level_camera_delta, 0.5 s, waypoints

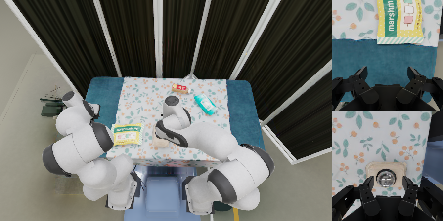R 41 1051 441, -1 100 0, 0 0 -100, 61. L -448 1093 490, 13 99 0, 0 0 -100, 85. Camera 1237, 2 88 47, 100 -2 0

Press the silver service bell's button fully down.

R530487493500500499524 L500500500500500500501
